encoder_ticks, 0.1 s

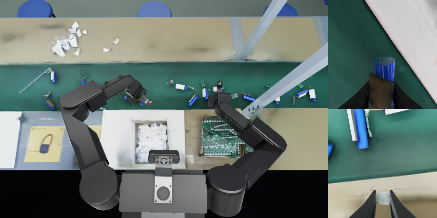R joints -41 46 59 -102 -58 -52 81, 425 -274 73, 14 -2 -99, -8 -100 1, 17. L joints 73 -30 -93 77 34 -69 -43, 443 154 68, 0 -3 -100, -83 55 -2, 28. Camera 53 -1 1164, 30 1 -95, 3 -100 0
1579,2571,2723,888,1388,1453,2971,17,2878,1711,990,2924,2430,1268,1563,28

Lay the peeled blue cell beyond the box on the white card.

1504,2515,2840,786,1372,1360,2994,14,2859,1590,972,3059,2481,1341,1506,26
